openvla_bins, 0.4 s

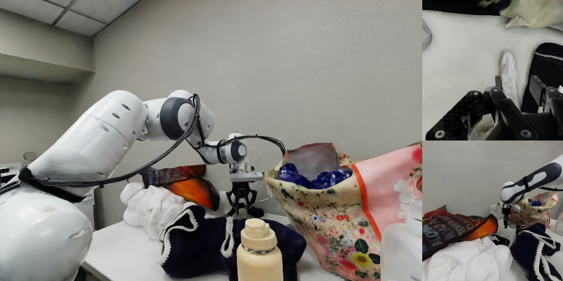R 139 315 911, 7 99 -8, -100 6 -7, 42. Camera 437, -6 -100 -2

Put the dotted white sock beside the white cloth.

131 169 127 129 127 128 122
